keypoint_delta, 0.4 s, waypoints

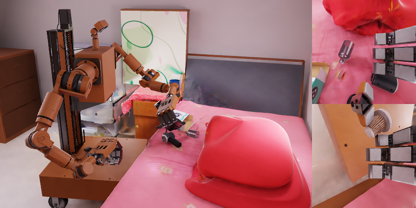R -308 970 1590, 7 100 2, -97 7 -23, 18, tips -138 -53 129, -137 -96 124, -91 -103 116, -71 -129 105. L 104 773 1709, 52 82 23, 49 -7 -87, 36, tips -136 63 125, -131 103 125, -107 130 125, -83 154 113. Camera 860, 0 34 94, 100 0 0

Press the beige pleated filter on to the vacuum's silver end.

R500500500496501499504500501t500500500m499499500r499499500 L606499478384546528357520491t500500500i500500500m500500500r500500500
